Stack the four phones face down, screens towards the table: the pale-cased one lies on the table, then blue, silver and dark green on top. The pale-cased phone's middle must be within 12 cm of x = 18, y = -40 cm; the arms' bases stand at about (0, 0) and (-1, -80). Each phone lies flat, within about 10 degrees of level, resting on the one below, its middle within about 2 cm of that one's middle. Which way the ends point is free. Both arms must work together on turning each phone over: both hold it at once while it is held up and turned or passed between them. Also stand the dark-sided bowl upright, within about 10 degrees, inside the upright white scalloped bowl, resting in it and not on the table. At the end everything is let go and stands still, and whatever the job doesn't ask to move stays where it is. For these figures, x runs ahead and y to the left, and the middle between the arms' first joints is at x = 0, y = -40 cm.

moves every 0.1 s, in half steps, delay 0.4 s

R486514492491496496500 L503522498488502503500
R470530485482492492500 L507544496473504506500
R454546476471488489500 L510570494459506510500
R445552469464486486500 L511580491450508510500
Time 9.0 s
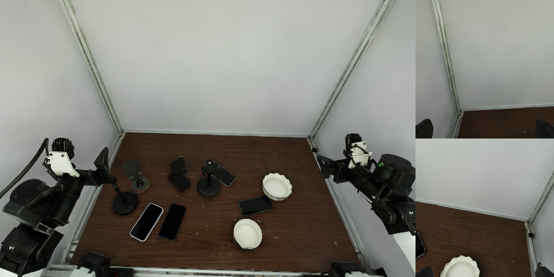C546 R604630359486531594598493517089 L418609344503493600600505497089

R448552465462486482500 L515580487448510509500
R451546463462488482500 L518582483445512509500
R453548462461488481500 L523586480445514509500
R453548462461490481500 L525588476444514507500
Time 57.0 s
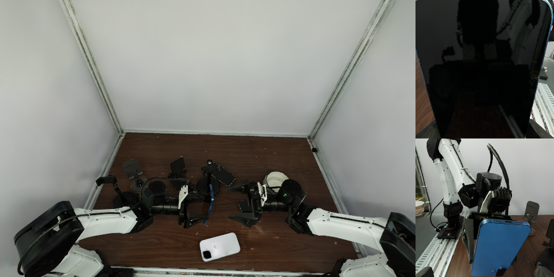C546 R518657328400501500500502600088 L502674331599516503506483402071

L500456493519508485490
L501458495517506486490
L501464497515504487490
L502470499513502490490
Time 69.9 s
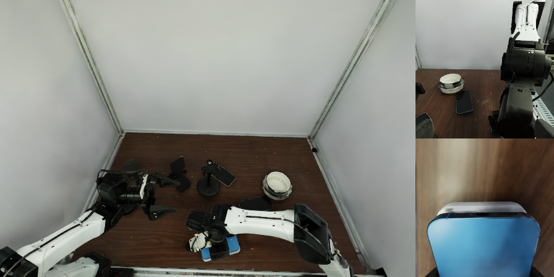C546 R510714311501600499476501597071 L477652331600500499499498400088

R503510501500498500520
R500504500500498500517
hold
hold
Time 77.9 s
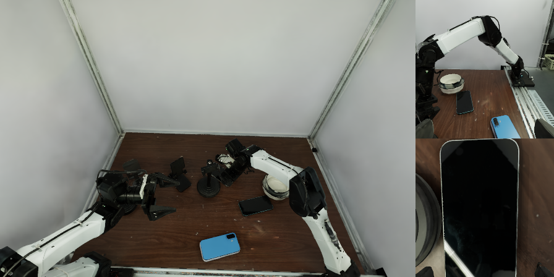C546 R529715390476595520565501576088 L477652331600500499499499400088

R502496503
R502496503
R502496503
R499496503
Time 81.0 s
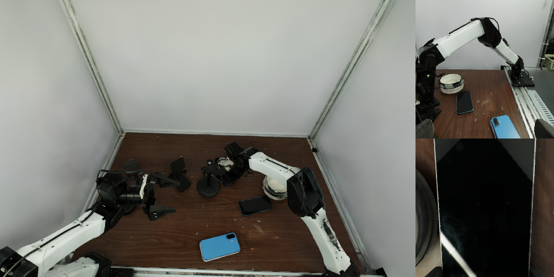C546 R529718388478596517564501576071 L477652331600500499499499400088

R538406485509490525490
R540414482512484532490
R536428482512484532490
R528416493519480542490
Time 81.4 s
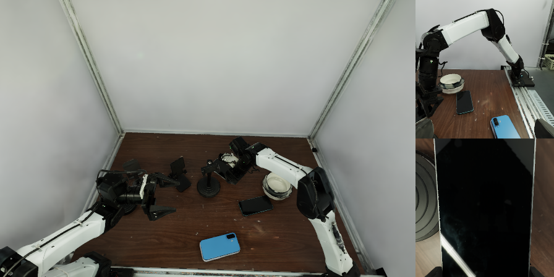C546 R534703386475595520565501576071 L477652331600500499499499400088

R518408503528476553490
R512412489529472559490
R509412479531470563490
R489406465532468564490
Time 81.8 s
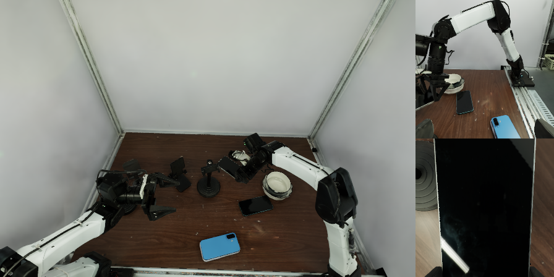C546 R542697382467592519563507577071 L477652331600500499499499400088

R471404450533464566490
R454404436532462564490
R446408427529462562490
R448416433526466554490
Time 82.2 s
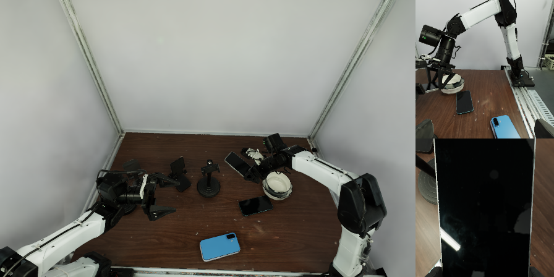C546 R549690379448582523557514581071 L477652331600500499499499400088

R446420430524468551490
R445422425522470550490
R442426418521470548490
R438422411522468550490 L515494498501500497500
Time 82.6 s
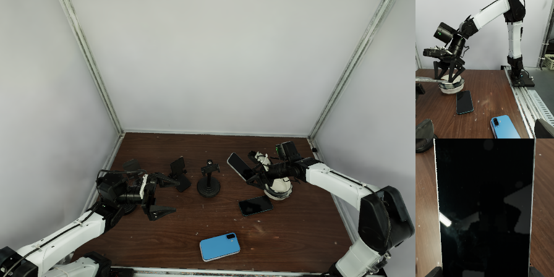C546 R546683370427565522544519588071 L477652331600500499499499400088

R439418413524468553490 L531488498500500496500
R447422424522472550490 L537486500500500493500
R449418423523472552490 L556476498501500490500
R448412421525470552490 L568464502504498486500
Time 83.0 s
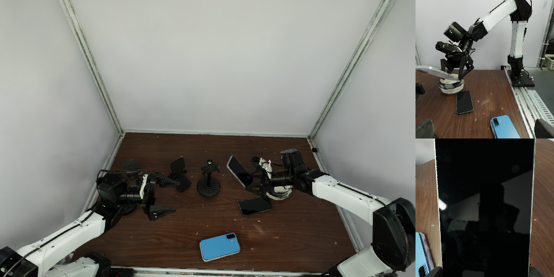C546 R541678360416551519533520592071 L477652331600500500500499400088

R456420428524474546490 L565458502505498485500
R458416427525472548490 L568446507508496482500
R465416430527476547490 L564434512511494480500
R468420433526476545490 L565432509513494479500
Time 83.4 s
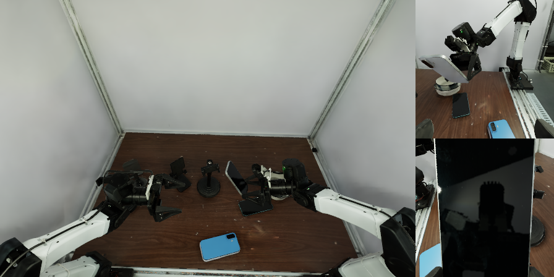C546 R534672348406531513520520596071 L484653329600499498498495400088

R476434447523480535490 L546440508512494481500
R481438455521484532490 L537444509511494482500
R486450460519486528490 L533446509511494482500
R486464460517488525490 L535446505512496484500
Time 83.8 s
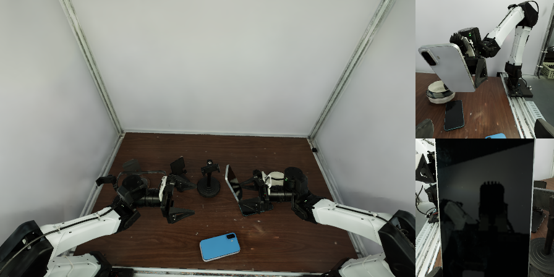C546 R529667340402516507510517598071 L493651329600496497497493400088

R487472461514488520490 L534450503510498485500
R489476469513490518490 L529450502510498485500
R491476473512492516490 L527452503510498485500
R491482473511492515490 L524454502508500486500
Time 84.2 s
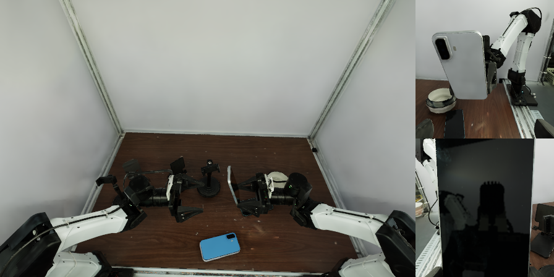C546 R526659334400501501501511599071 L499649329600492499499494400088

R491484473508492514490 L524452502508500486500
R494486473508492514490 L522454501509500488500
R495490480506494510490 L518456499509500488500
R498494485507496508490 L512458497509500488500
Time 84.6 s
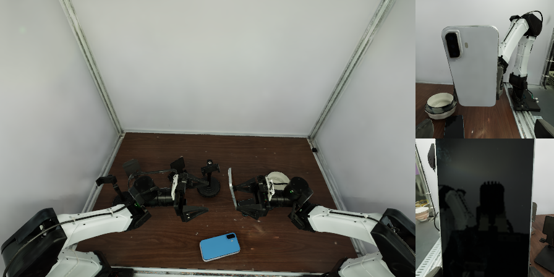C546 R524657332400496498498508600071 L502648329600490500499495400088

R499496487506496506490 L509460499510500490500
R499498487506496506490 L509462499510500490500
R499500487505496504490 L509462499508500491500
R498500489 L509462499508500491500
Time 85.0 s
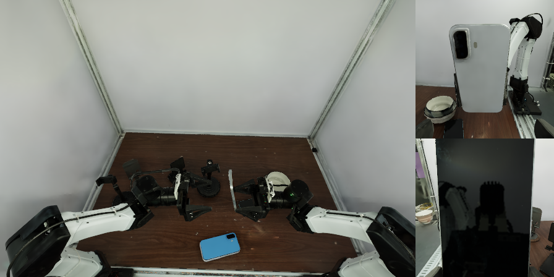C546 R523655330400492496495506600071 L504647330599489500500495400088

R500498493 L506468499508500491500
R501496497 L502480499506500494500
L502494499
hold
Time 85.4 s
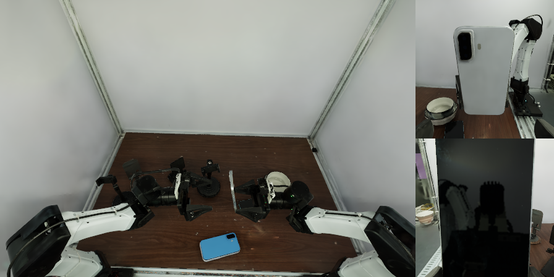C546 R523655329401491495494505600071 L505645330599487500500496400088

hold
hold
hold
hold
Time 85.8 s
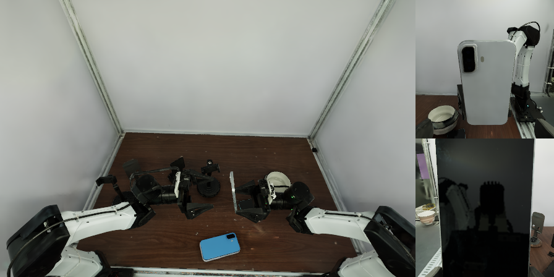C546 R523654328401489493493503600071 L505642329599484500500499400088

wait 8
R476506502501502502490
R454508504502500503490
R455506505
R451488512508504509490
R455462519516508516490
R454452520518508520490
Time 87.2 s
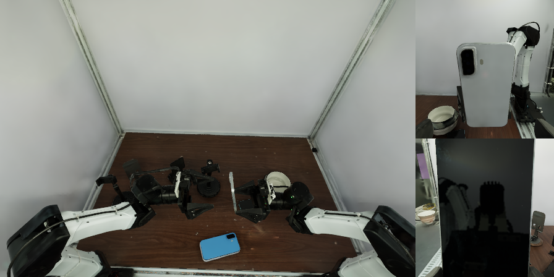C546 R522656328401491493492505600071 L506642329599484500499499400088

R462454515517506518490
R470456515516506516490
R476456514515506514490
R473454513517506513490
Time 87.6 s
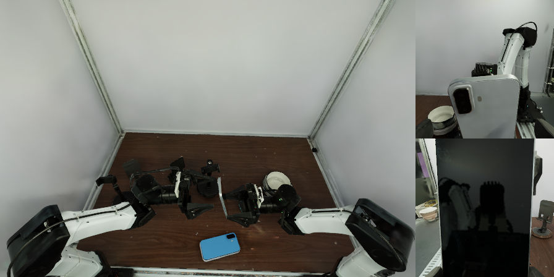C546 R514663327401493491491509599071 L506642329599484500499499400088

R474458510517506513490
R474460510514506513490
R472466511513506511490
R476466511513504511490
